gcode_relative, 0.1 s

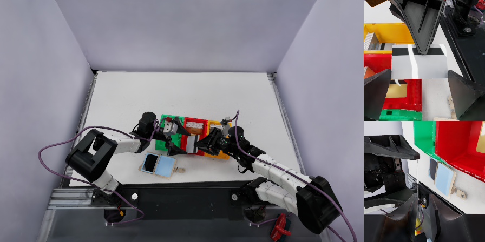R 196 -60 147, 46 78 -42, -9 -43 -90, 16. L 206 -9 147, -16 -98 -11, -99 16 1, 85. Camera -169 17 957, 52 -1 -86, 0 -100 1

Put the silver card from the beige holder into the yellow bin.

T1 G91 G1 X0.0 Y0.5 Z0.4 A0.0 B0.0 C-0.1 S15.9
T2 G91 G1 X0.0 Y0.0 Z0.0 A0.0 B0.0 C0.0 S80.1
